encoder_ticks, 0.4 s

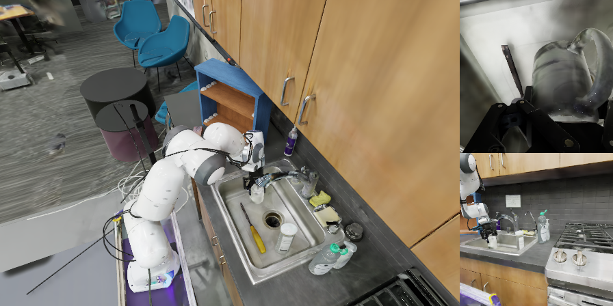R joints 8 28 17 -113 -33 122 146, 161 -524 106, -40 6 -91, -15 -99 0, 71. Camera -446 -138 1160, 64 -25 -73, -36 -93 0
2144,2370,2241,760,1671,3432,3709,71

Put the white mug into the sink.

2147,2372,2239,761,1668,3434,3713,31
